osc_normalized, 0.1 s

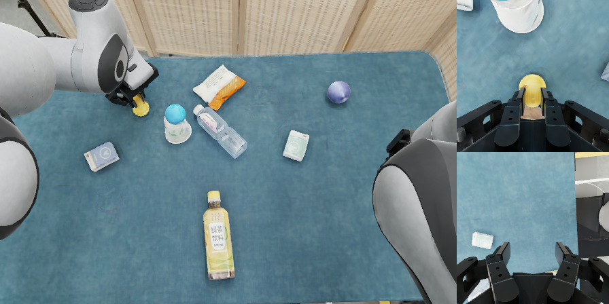R 332 -252 317, -1 0 -100, -100 3 1, 60. L 611 277 72, 0 0 -100, -80 60 0, 20. Camera 166 -6 836, 38 3 -93, 8 -100 0

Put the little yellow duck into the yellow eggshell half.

[0.000, 0.000, 0.000, 0.000, 0.000, 0.000, -0.41, -0.002, 0.003, -0.040, 0.000, 0.004, 0.000, 1.00]
